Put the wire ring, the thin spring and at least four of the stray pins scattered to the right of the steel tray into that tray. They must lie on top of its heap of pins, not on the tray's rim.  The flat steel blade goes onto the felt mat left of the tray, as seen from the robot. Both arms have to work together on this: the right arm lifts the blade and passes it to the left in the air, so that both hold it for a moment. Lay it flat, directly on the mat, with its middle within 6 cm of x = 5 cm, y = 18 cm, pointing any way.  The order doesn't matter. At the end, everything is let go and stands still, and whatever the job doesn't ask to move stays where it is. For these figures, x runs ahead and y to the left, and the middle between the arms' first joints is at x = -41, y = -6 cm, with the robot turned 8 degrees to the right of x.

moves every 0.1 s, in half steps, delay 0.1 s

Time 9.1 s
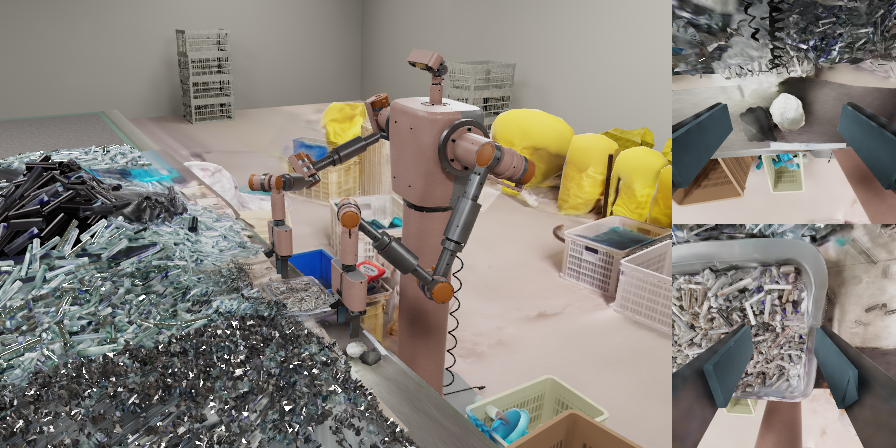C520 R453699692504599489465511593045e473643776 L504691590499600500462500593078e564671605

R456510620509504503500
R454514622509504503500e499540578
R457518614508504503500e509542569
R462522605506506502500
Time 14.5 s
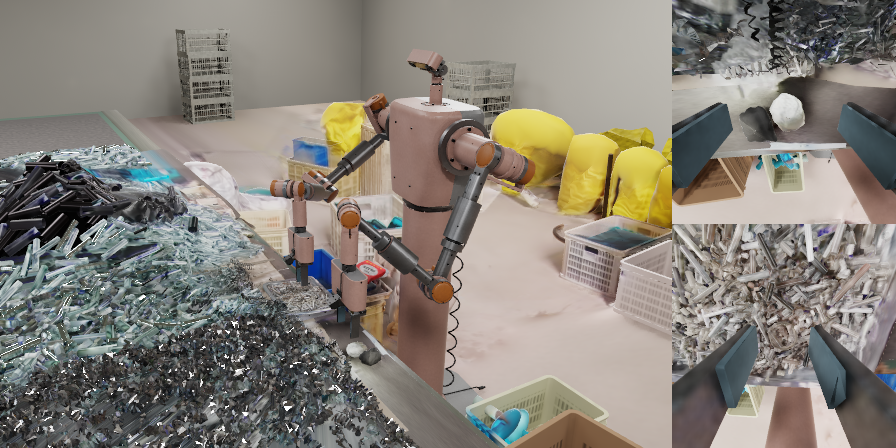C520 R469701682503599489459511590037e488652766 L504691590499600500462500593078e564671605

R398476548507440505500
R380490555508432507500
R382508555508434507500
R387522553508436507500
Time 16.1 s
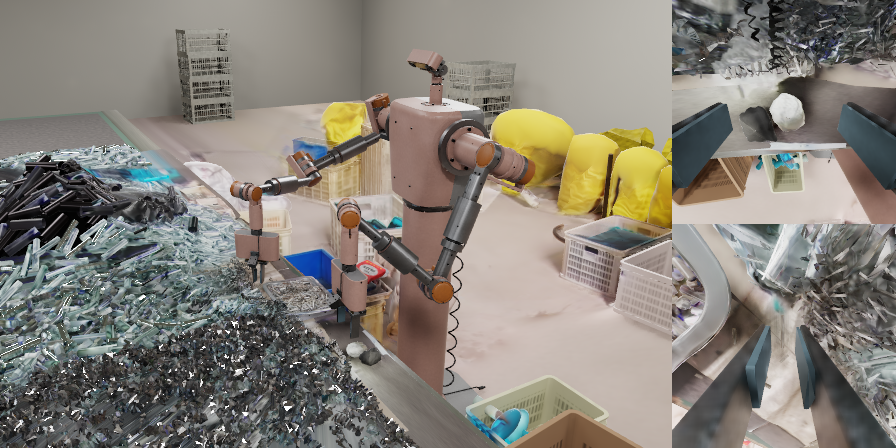C520 R434709698500600500403500526017e475639769 L504691590499600500462500593078e564671605

R500518500
R502512501
R500506500
hold
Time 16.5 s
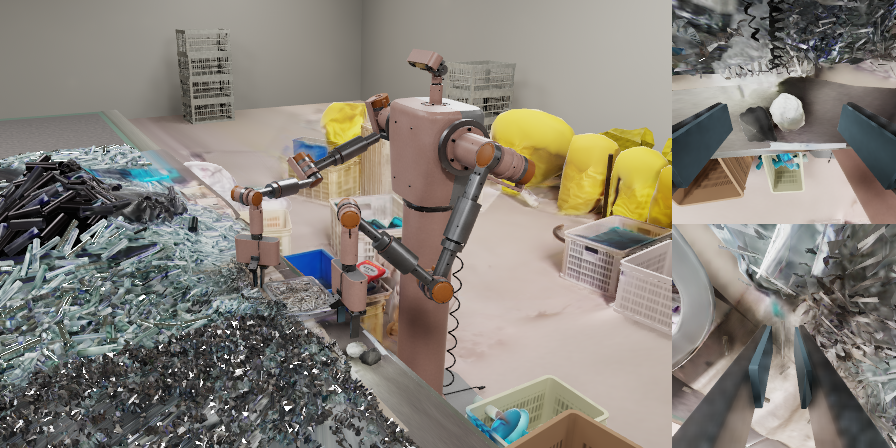C520 R434713698500600500403500526015e476640768 L504691590499600500462500593078e564671605

hold
hold
hold
R500502500
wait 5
R500502500500500500485
R500502500500500500485
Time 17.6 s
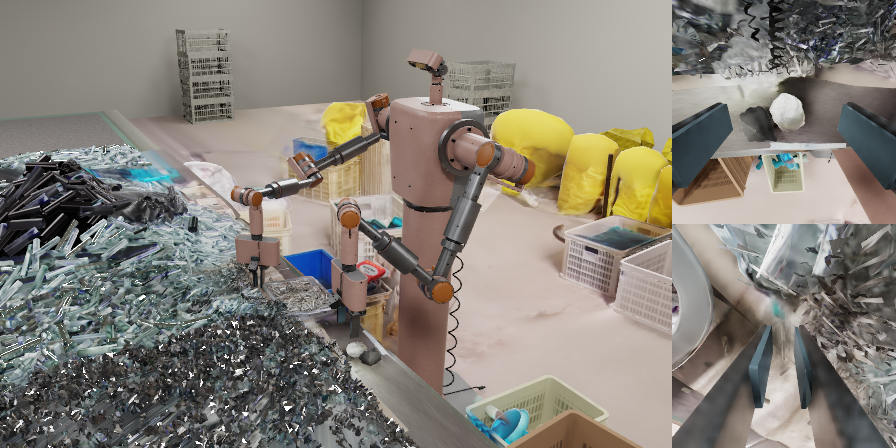C520 R434713698500600500403500525009e476640768 L504691590499600500462500593078e564671605

hold
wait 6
R500482500498502499499
R500464500498504499499
R524436494496512499499
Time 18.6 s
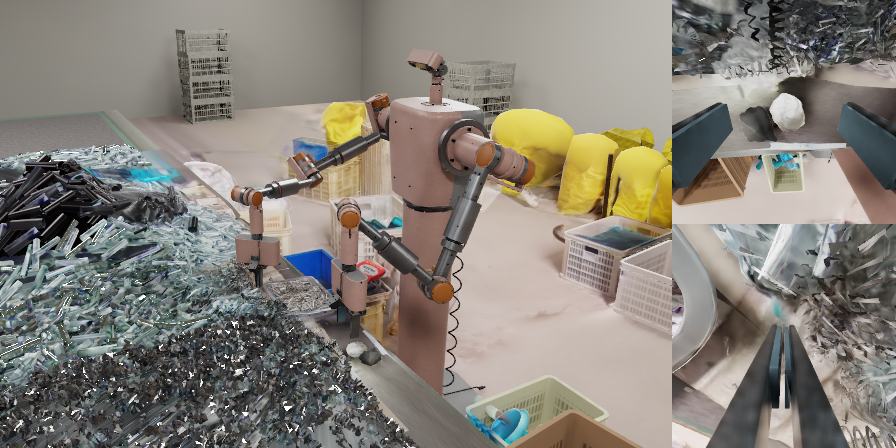C520 R434712698500600499404500527002e476640769 L504691590499600500462500593078e564671605

R548416485494518498499
R582436472491518497499
R606464466491520497499
R612498466491520497499e557560491
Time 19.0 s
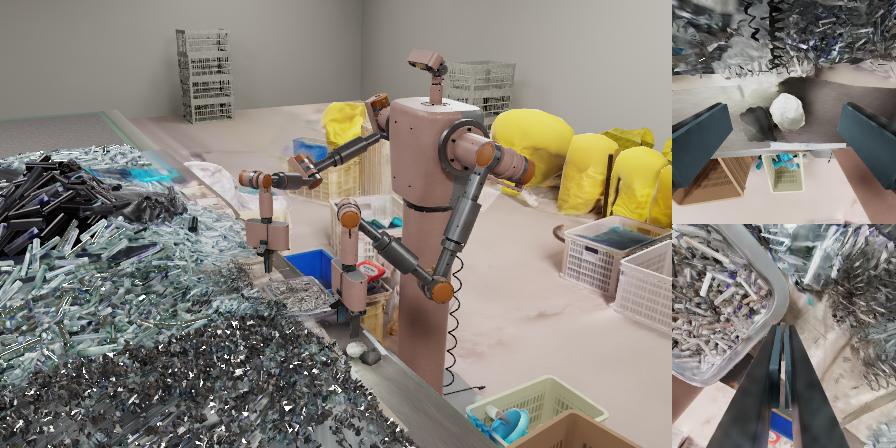C520 R446698694501600495409503541002e477643771 L504691590499600500462500593078e564671605

R605518468491520497499e563560491
R578530477493518495499
R545534487495512496499
R521526495497508497499
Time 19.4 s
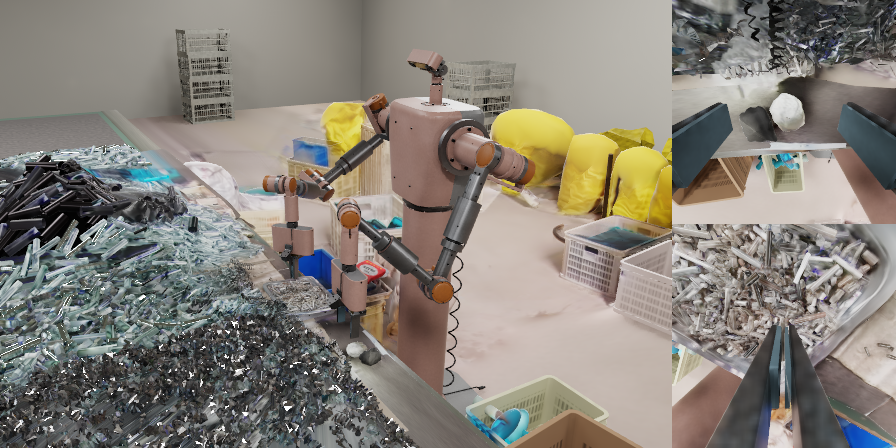C520 R464702688502599489415508552002e487654770 L504691590499600500462500593078e564671605

R511520500
R502510501
R500504500
hold
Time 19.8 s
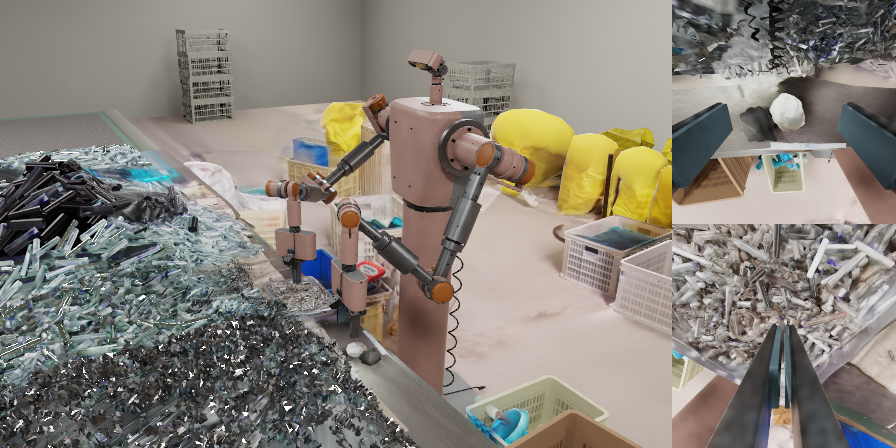C520 R466705687503599487417509554002e489656771 L504691590499600500462500593078e564671605

hold
hold
R499486504502502501521
R496474505502506501521
R469472516504514501508
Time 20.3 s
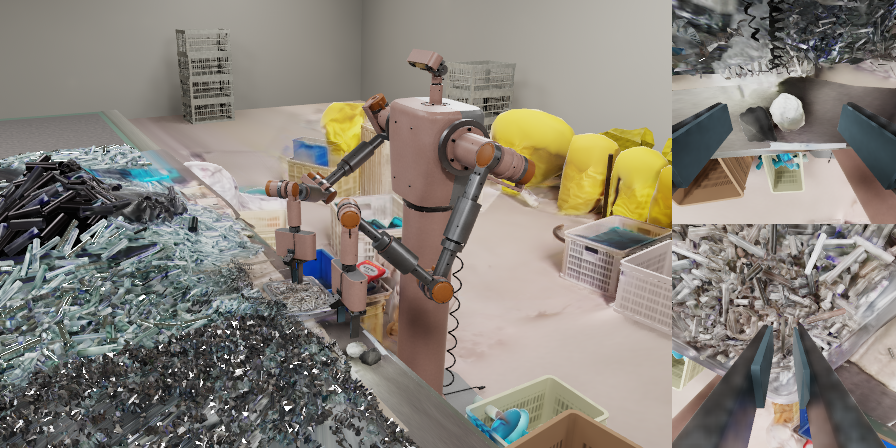C520 R466704688503599488418509556018e488655771 L504691590499600500462500593078e564671605

R440474530506520500500
R413486545508526501500
R399498555508530501500
R404512555509530499500
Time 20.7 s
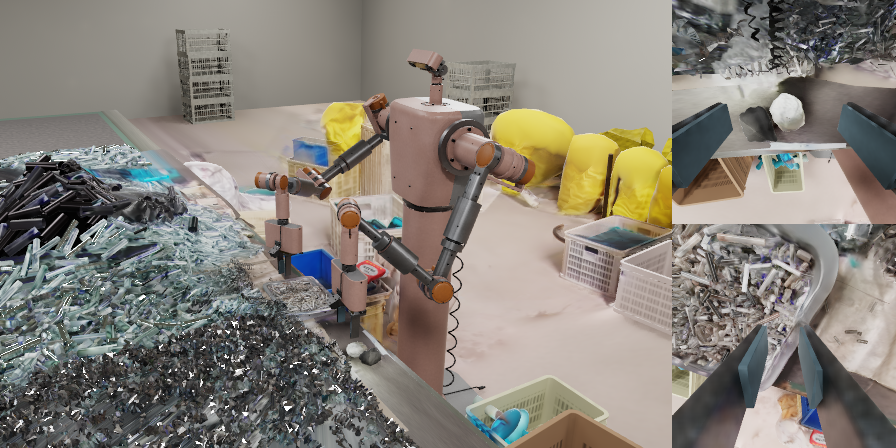C520 R456700693501600492425506566022e484652771 L504691590499600500462500593078e564671605

R413520547509530499500
R441524534508526501500
R463524521506520500500
R481520510503510499500
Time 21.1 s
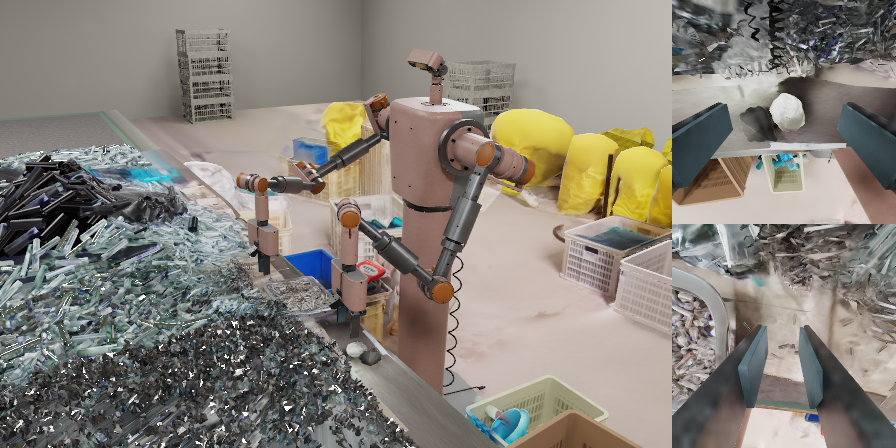C520 R437704704500600499442501582022e478647774 L504691590499600500462500593078e564671605

R492514504
R497508501
hold
hold
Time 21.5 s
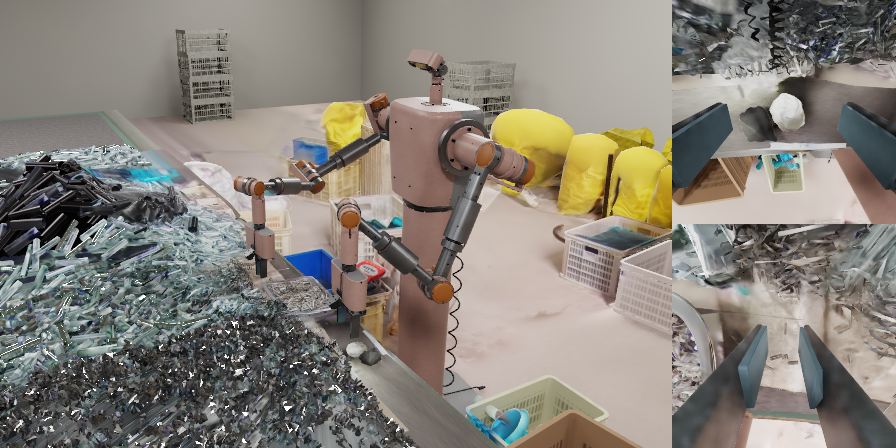C520 R435706704500600499445501583022e478647773 L504691590499600500462500593078e564671605

hold
R499514502502506501493
R499528504502510501493
R499530502500506500500
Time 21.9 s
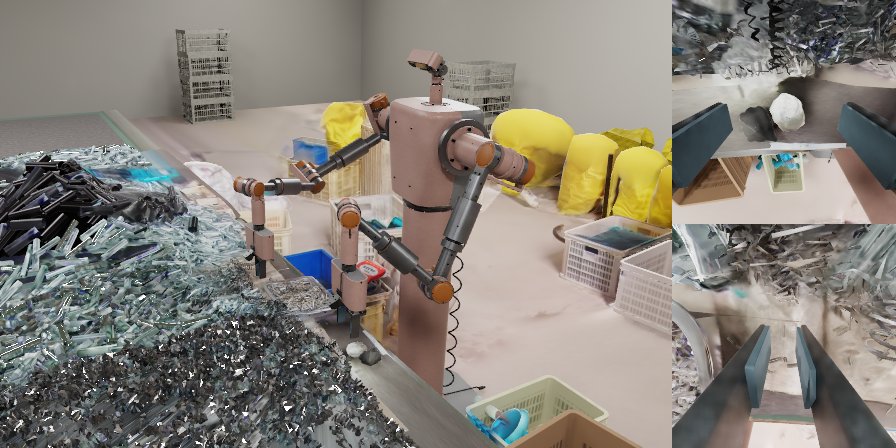C520 R435708704499600500447500585017e478647773 L504691590499600500462500593078e564671605

R501526503
R501518503
R500512500
R500506500
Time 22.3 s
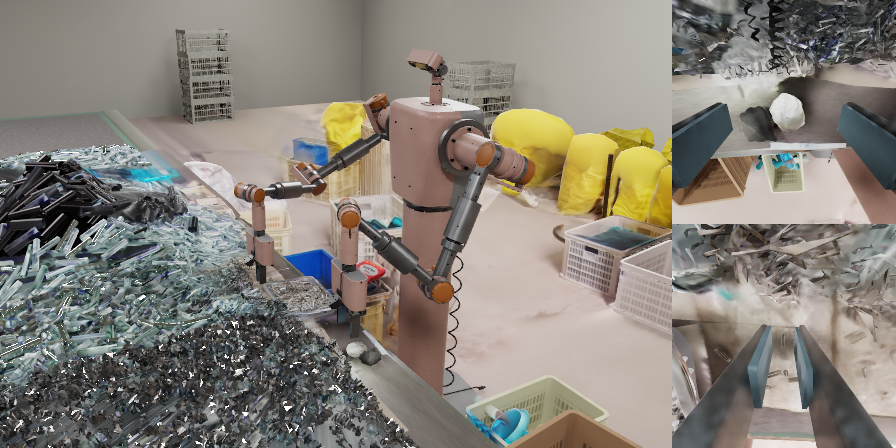C520 R435713705500600499449500586016e479648773 L504691590499600500462500593078e564671605

hold
hold
hold
R500500500500500500484
R500498500500500500484
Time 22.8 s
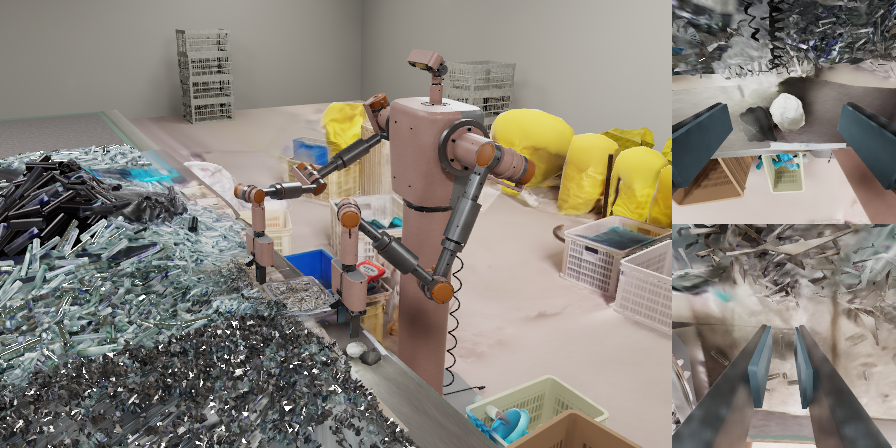C520 R435713705500600499449500586009e479648773 L504691590499600500462500593078e564671605

hold
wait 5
R501482498
R503464497498500499499
R525446477494502498499
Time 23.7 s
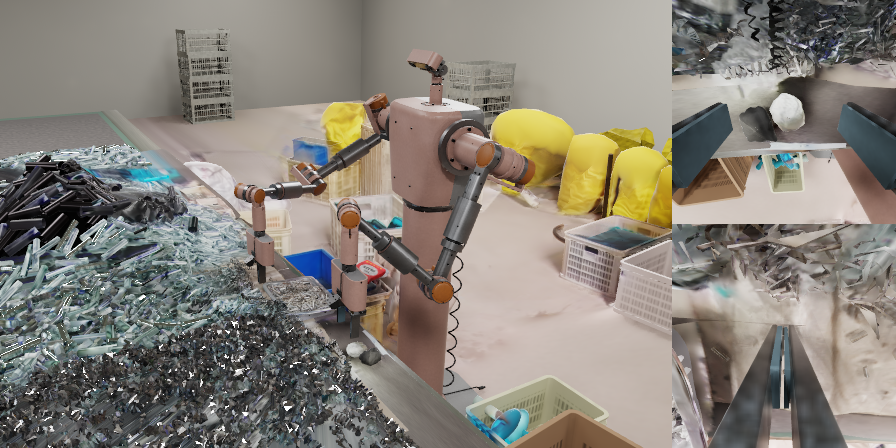C520 R436711705500600500448500586001e479648773 L504691590499600500462500593078e564671605

R548434456492502499499
R571448432492500499499
R584468420492500499499
R583492424490498498499
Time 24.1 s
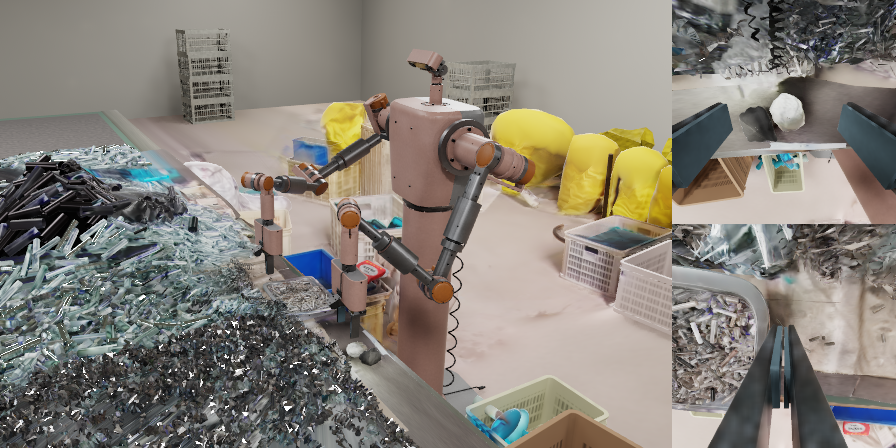C520 R443701697500600495450504587001e481647770 L504691590499600500462500593078e564671605

R578508430491498497499
R556516450492500497499
R538522467
R519522483496500499499
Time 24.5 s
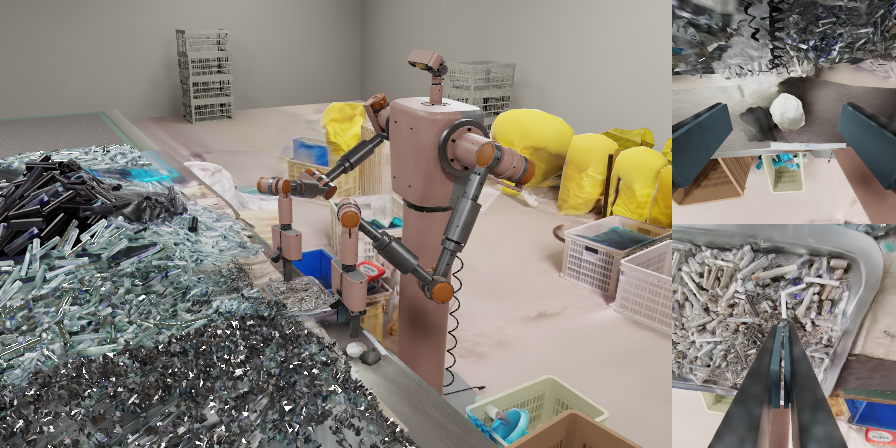C520 R460701682502599489450511586001e489650763 L504691590499600500462500593078e564671605

R509518493
R503510499
hold
hold
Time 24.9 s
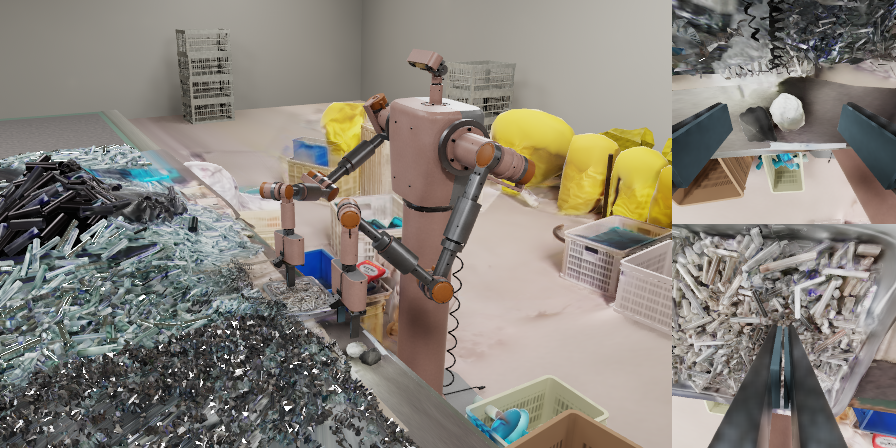C520 R461704681502599487450512586001e490651763 L504691590499600500462500593078e564671605

hold
R499486504502502501521
R495474507502504501521
R478476530503510499508
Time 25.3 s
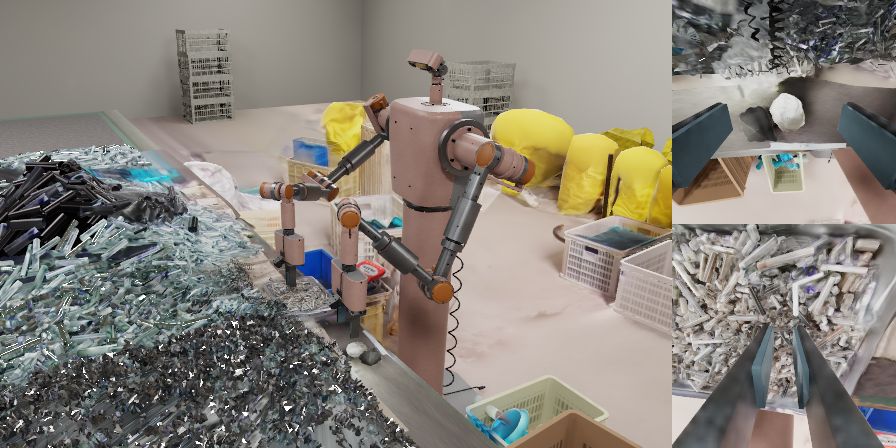C520 R462704681503599488451511586017e490651764 L504691590499600500462500593078e564671605

R461478554503516499500
R444486580504522499500
R434492593506524500500
R430500600506526500500
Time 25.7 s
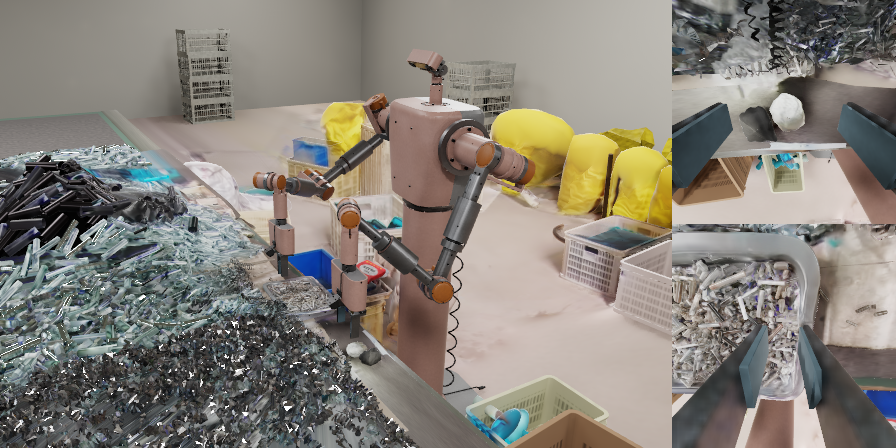C520 R453699693501600491462509592022e485652770 L504691590499600500462500593078e564671605

R430504600506528500500
R430510600506528500500
R430512598506528500500
R437518592506526500500
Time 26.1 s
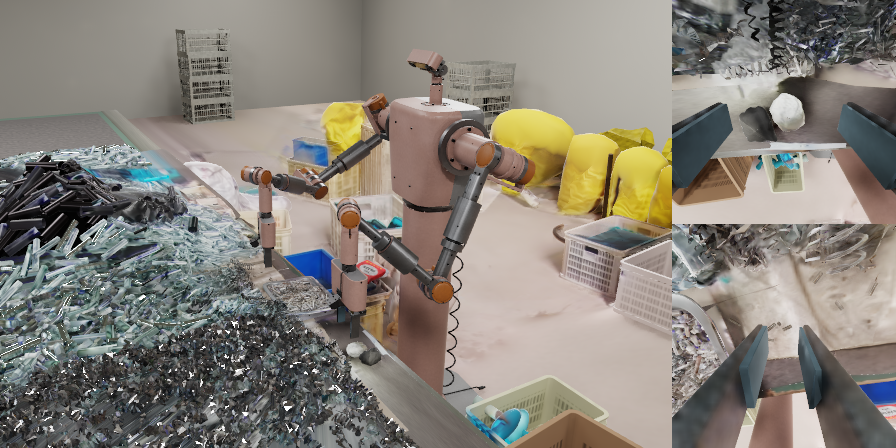C520 R438700713500600495481505598022e480654781 L504691590499600500462500593078e564671605

R445522582506522500500
R459522560504518499500
R474518537503514499500
R486516521502506501500
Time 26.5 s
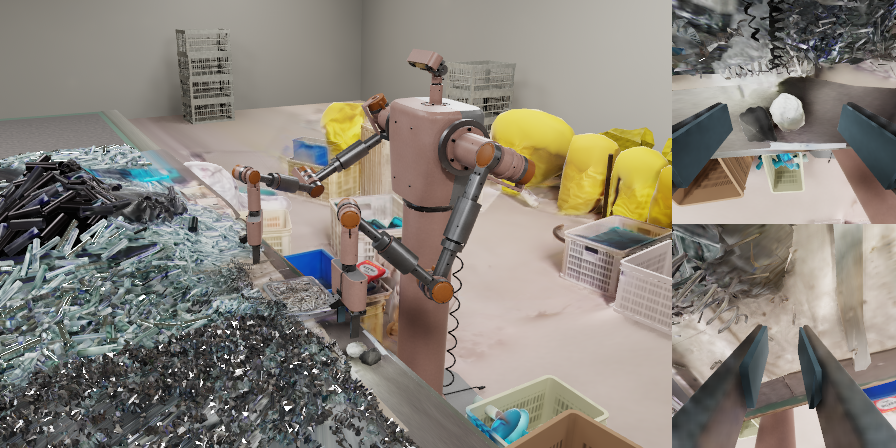C520 R428704728499600499496501600022e477656790 L504691590499600500462500593078e564671605

R494514511
R499508504
hold
hold
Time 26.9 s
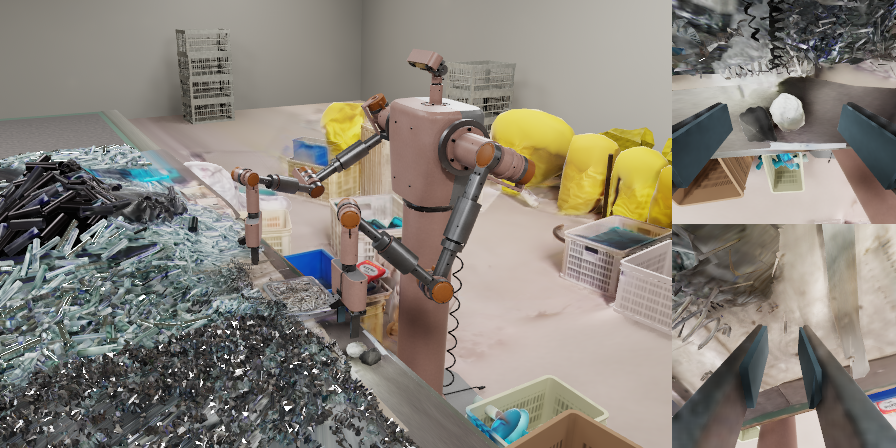C520 R427706730499600499497501600022e477656791 L504691590499600500462500593078e564671605

hold
R501516503500506500493
R504530506500512500493
R505530504501508498500
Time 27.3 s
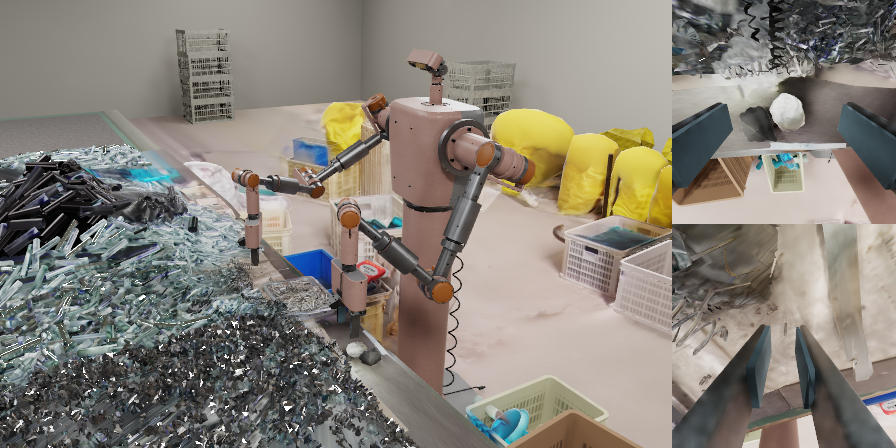C520 R427708730499600499500501600017e478657791 L504691590499600500462500593078e564671605

R504526501
R500518500
R500512500
R500504500
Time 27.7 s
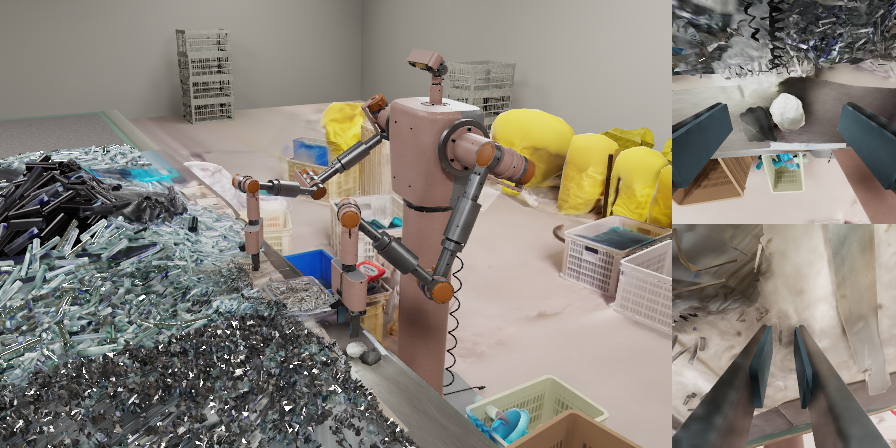C520 R427713731500600500503500600015e479658791 L504691590499600500462500593078e564671605

hold
hold
hold
R500500500500500500485
R500500500500500500485
